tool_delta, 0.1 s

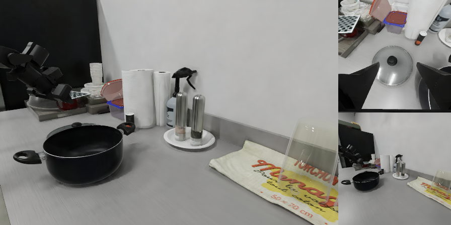R -421 217 789, 30 70 65, 91 0 -42, 86. Camera 404, 1 31 95, 100 -3 0

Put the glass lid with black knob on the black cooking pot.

R496488551505500495500
